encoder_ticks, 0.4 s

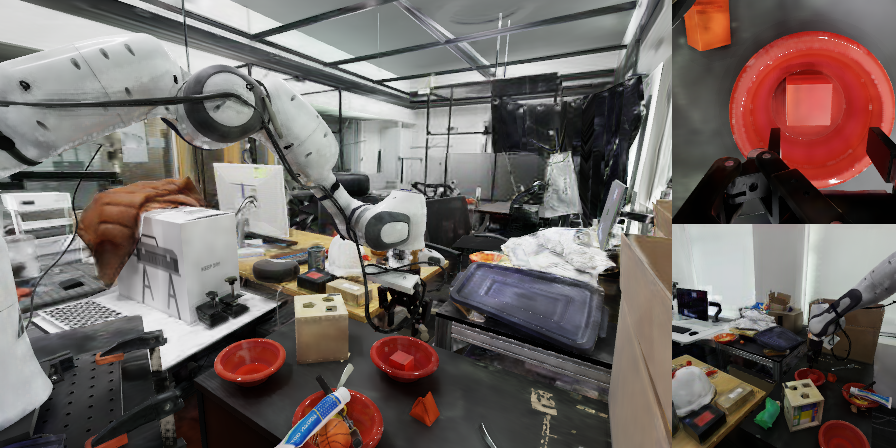R joints -1 64 -4 -72 5 137 -20, 732 -46 130, 0 0 -100, -22 98 0, 65. Camera 173 -567 551, 56 81 -20, 82 -57 -1
2038,2779,2002,1228,2109,3608,1821,65

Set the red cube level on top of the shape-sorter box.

2036,2898,2003,1328,2111,3627,1824,65
